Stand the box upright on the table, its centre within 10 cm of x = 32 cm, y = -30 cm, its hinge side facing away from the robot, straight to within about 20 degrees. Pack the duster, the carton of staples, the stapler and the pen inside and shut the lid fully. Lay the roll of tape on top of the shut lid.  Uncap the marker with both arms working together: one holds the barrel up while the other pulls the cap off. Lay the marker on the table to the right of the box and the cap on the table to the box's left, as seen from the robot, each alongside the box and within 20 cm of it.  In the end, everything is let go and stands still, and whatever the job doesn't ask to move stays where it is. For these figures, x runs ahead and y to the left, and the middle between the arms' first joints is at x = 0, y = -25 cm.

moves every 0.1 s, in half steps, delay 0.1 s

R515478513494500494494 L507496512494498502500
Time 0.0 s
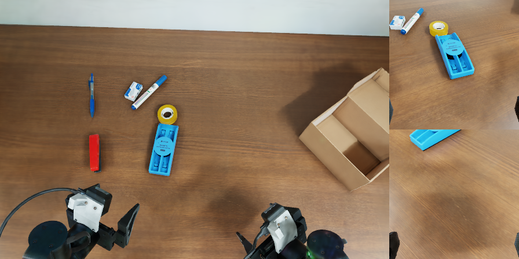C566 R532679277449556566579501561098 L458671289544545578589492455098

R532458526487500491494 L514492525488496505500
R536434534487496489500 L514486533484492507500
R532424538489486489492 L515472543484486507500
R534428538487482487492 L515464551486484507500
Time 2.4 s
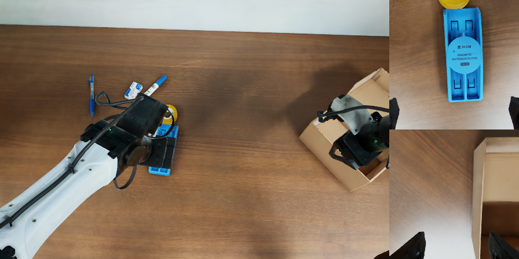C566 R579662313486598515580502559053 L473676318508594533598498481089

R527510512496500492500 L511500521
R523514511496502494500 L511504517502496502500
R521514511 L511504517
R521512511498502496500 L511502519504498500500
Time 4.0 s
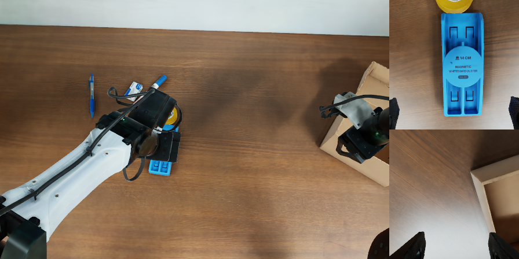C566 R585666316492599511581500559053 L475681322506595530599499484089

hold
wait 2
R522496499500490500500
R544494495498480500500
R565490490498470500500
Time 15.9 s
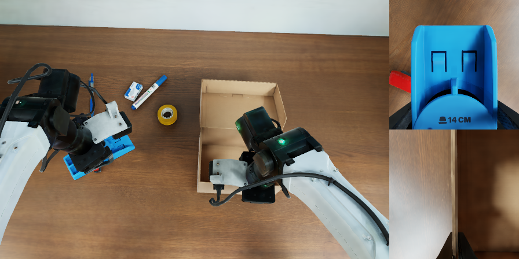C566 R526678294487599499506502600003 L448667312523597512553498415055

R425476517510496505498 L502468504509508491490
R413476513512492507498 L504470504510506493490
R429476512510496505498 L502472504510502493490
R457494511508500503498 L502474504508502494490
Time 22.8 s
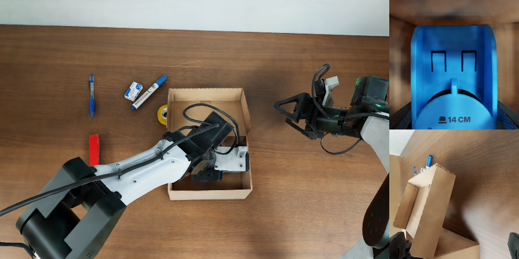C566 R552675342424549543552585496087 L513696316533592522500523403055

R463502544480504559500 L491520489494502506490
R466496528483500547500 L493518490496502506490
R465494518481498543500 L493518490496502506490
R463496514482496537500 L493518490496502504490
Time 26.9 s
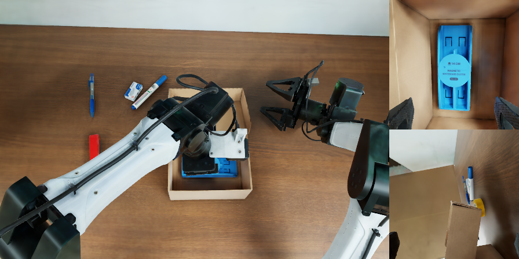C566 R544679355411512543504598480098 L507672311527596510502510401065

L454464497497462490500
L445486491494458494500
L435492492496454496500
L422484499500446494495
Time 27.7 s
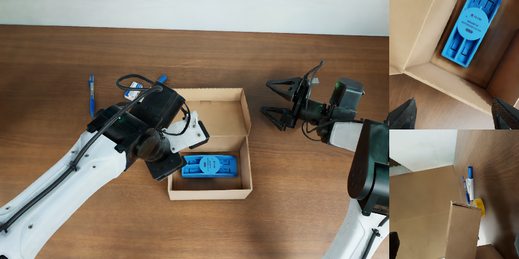C566 R544679355411512543504598480098 L485666310524595518549504413061

L419488513504440496500
L421490515504440496500
L421492515506440496500
L421494515506440496495
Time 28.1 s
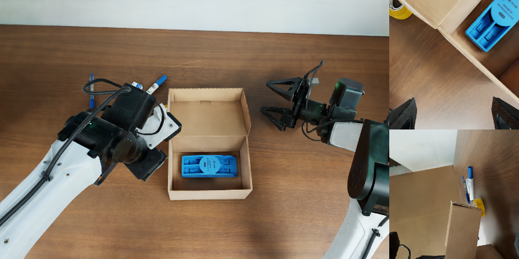C566 R544679355411512543504598480098 L473666311520595523571502430061

L421494515506442496495
L423494515506442498500
L423496515506442498500
L421498515506442498500
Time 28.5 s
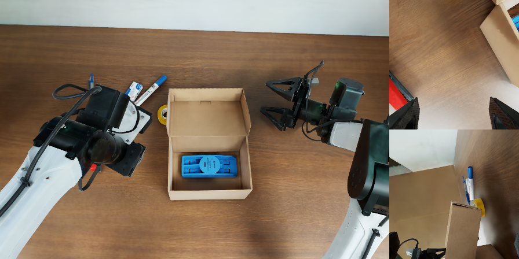C566 R544679355411512543504598480098 L461668312513595526588501452057

L419500515506442498500
L421506515502442500500
L423512513500442500500
L445508511502458500500
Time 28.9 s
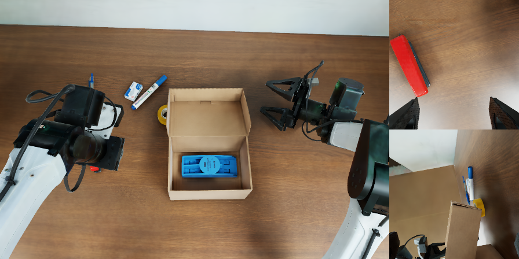C566 R544679355411512543504598480098 L450670314507596528597500475057

L448514509500462502500
L452518507500466502500
L450520507498466502500
L456516505498470502500
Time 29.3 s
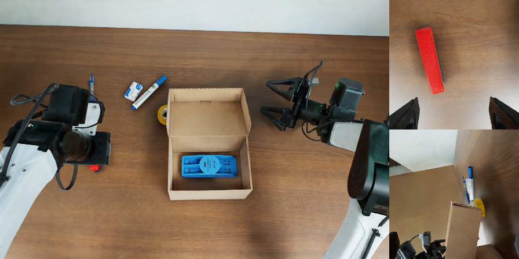C566 R544680355411512543504598480098 L442672315502596528600499496057

L466514508502476502495
L475514510506480502495
L478516507506484502500
L478516505504486504500
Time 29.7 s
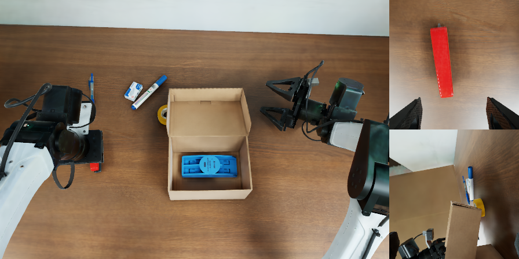C566 R544680355411512543504598480098 L438675317500596528600498506052

L478516505504486504500
L478516505504488504500
L480512503502488502500
L484506503502490502500
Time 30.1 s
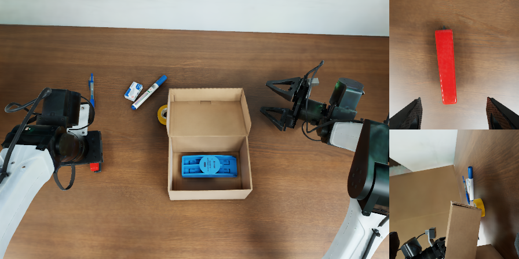C566 R544680355411512543504598480098 L437677317499595530600498509052

L486502503502492502500
L488502503502492504500
L488502503502492504500
L488502503502494502500
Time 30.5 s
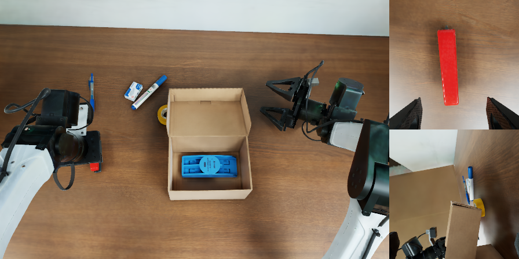C566 R544680355411512543504598480098 L436678318498595530599498511052

L492500500
L494500500
hold
hold
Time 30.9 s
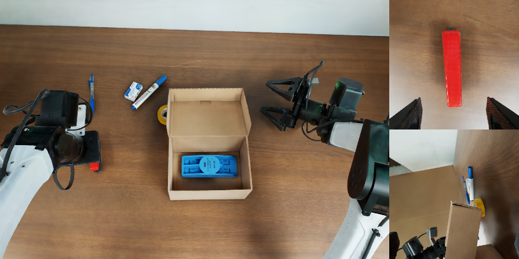C566 R544680355411512543504598480098 L435678318497595530599499513052

hold
hold
L498528502498498500500
L496558504494496500500
L496566498490494501500
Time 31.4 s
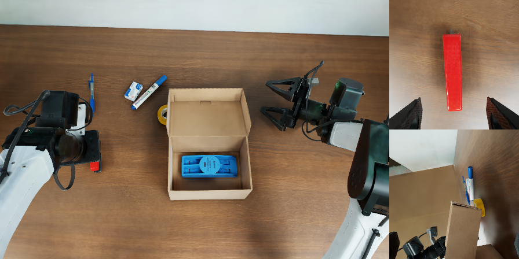C566 R544680355411512543504598480098 L435680319497595531599499513052

L496568498490494501500
L496556506496496500500
L497552508498496500500
L496544504
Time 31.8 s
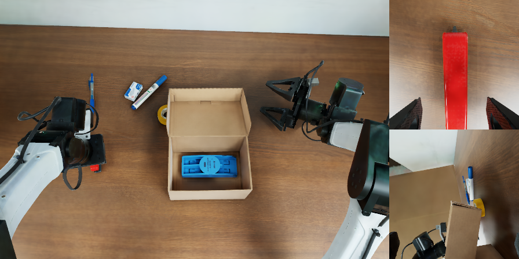C566 R544680355411512543504598480098 L434691320496596529599500516052

L496536502
L498524500496498500500
L500520502498498502500
L500516506
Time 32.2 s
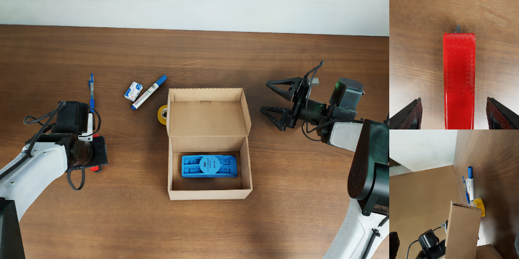C566 R544680355411512543504598480098 L434696321495596528598500517052

L500518508500500500500
L502518506500500500500
L502518508502502500500
L502518506
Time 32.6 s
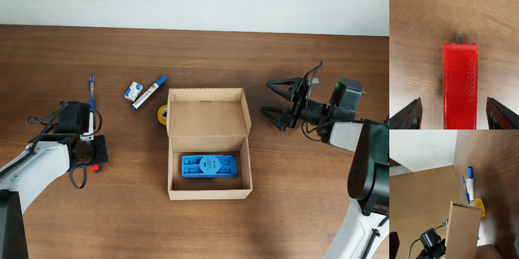C566 R544680355411512543504598480098 L433698323495595530598500518052

L502514502
L502510498
L502506498
L502506498
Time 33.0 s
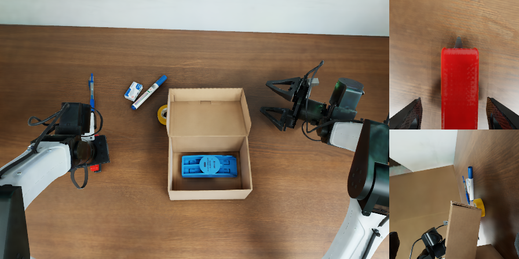C566 R544680355411512543504598480098 L433700324495595531598500518052

L502504498
hold
hold
hold
L502500500500500500460
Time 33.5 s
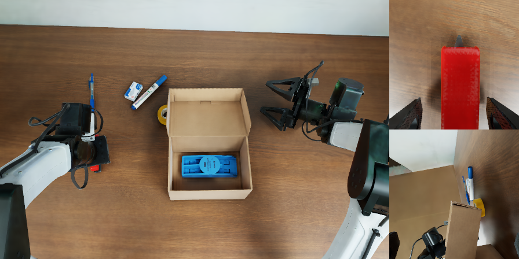C566 R544680355411512543504598480098 L433700323495595530598500518052

L502500500500500500460
L502500500500500500469
L502500500500500500477
L502500500500500500477
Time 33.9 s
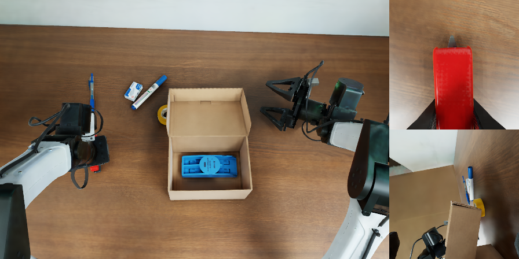C566 R544680355411512543504598480098 L433700323495595530598500518023

L502500500500500500477
L500456504504500500490
L500414506506500500490
L519372509510512497490
L540340528522524497490
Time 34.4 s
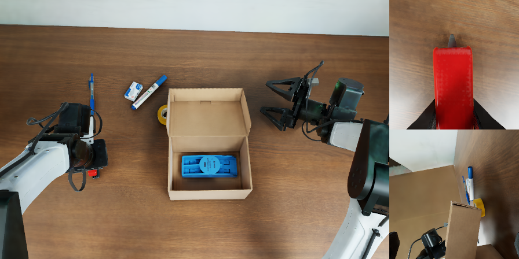C566 R544680355411512543504598480098 L433697319494597524598501518023

L560352528526538494490
L575378517524548493490
L580402503516554493490
L584406499513558491490
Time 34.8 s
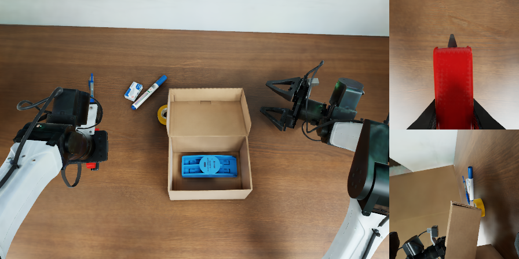C566 R544680355411512543504598480098 L440680319499596529600500502023

L582404499515558491490
L580406497515558491490
L578420493511556491490
L578432491505556492490
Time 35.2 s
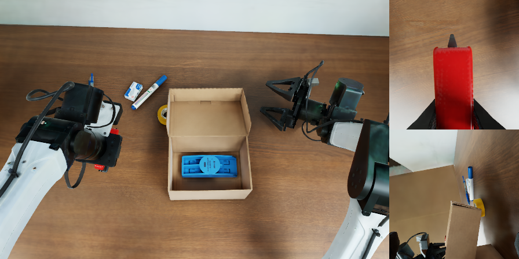C566 R544680355411512543504598480098 L450672316508596527597498477023

L579436489505556490490
L581436489505556490490
L585448487505556490490
L589456482505556490490
